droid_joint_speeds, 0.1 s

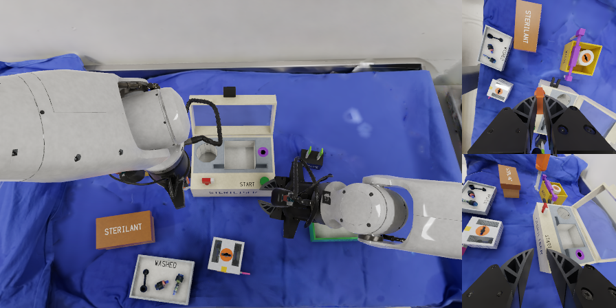R joints 10 -25 -48 -132 47 19 0, 305 -57 108, 30 61 -73, 95 -15 26, 23. L joints -57 -72 65 -123 74 -35 16, 320 122 184, 3 -3 -100, 96 29 2, 12. Camera 115 21 825, 37 0 -93, -1 -100 0

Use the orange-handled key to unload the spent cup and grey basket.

[0.00, 0.00, 0.00, 0.00, 0.00, 0.00, 0.00, 0.73, 0.01, -0.02, -0.02, -0.01, 0.00, -0.01, -0.01, 1.00]
